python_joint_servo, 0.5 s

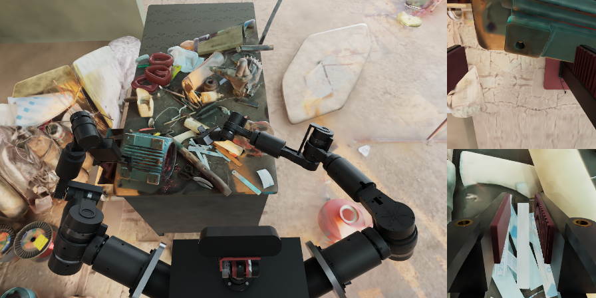R joints -18 92 40 -44 41 50 24, 621 161 50, 49 42 -76, 65 -76 0, 22. L joints 45 61 -92 -113 -65 141 -61, 376 463 181, 1 1 -100, 0 -100 -1, 86. Camera -141 22 1213, 51 1 -86, -2 -100 -2
right.servo_j([-0.311, 1.600, 0.701, -0.762, 0.719, 0.876, 0.418])
right.gripper.move(0.022)
left.servo_j([0.778, 1.071, -1.602, -1.968, -1.136, 2.463, -1.062])
left.gripper.move(0.086)

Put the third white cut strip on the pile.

right.servo_j([-0.257, 1.593, 0.704, -0.803, 0.717, 1.011, 0.504])
right.gripper.move(0.023)
